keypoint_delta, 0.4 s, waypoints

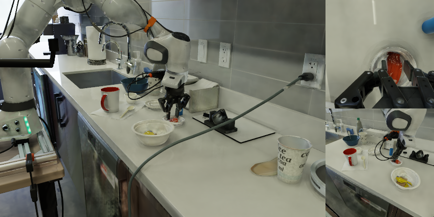R 43 416 1120, -7 97 22, 91 -3 42, 39. Camera 451, 0 33 95, 100 0 0

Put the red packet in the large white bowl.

R501512497509502497500501494
